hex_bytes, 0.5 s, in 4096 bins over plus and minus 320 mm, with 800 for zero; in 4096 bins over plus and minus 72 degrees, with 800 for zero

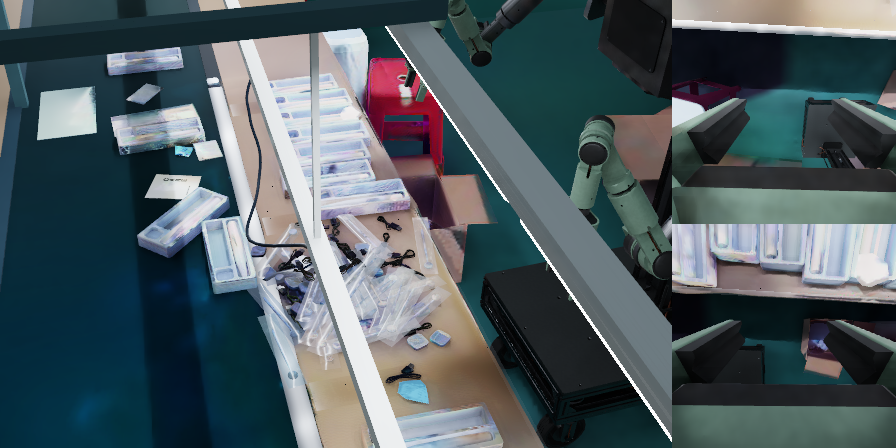R 226 1178 2179, -25 96 -8, -29 1 96, 75. L 474 1164 1321, -2 100 1, -28 -1 96, 75. Base. Head 0 32. Camera 1363, 0 61 80, 100 0 0

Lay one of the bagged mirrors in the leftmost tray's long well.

80080080080080080000080080080080080080000089C80A800800800
